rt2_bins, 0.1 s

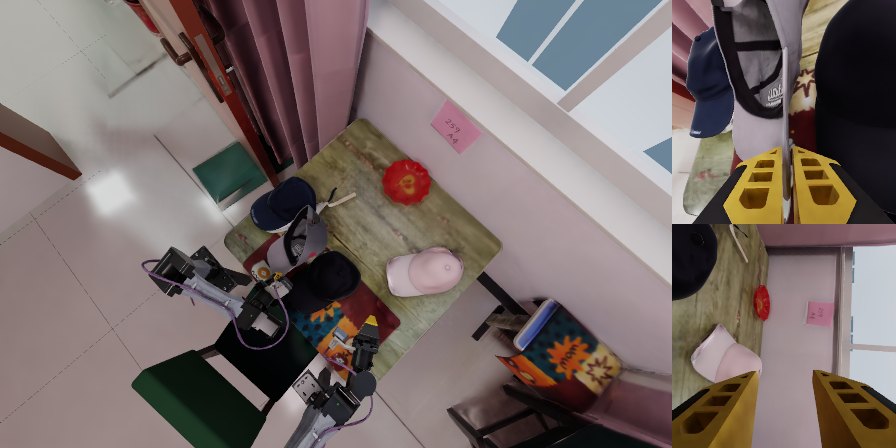R 310 -210 268, 83 53 -20, 17 10 98, 41. L 190 93 114, 80 24 -55, 2 -93 -37, 4. Camera 275 -113 1256, 16 18 -97, 73 -68 -1

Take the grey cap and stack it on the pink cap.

0 128 128 128 128 128 128 140 131 128 140 122 127 128 255
